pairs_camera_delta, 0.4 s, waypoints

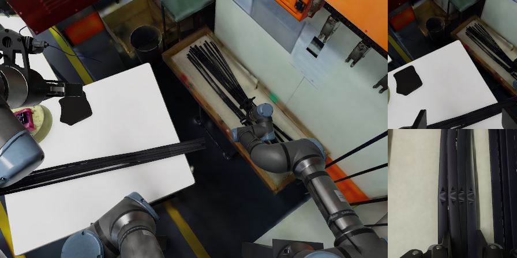R 319 -66 1693, -16 10 98, 80 -57 19, 34. L -313 -98 648, 9 -14 99, 99 7 -8, 88. Camera 1607, -4 -36 -93

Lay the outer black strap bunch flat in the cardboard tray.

R: position x=+1 y=+7 z=+4 rotation rx=-0.2 ry=+0.1 rz=+0.1 grip=-34
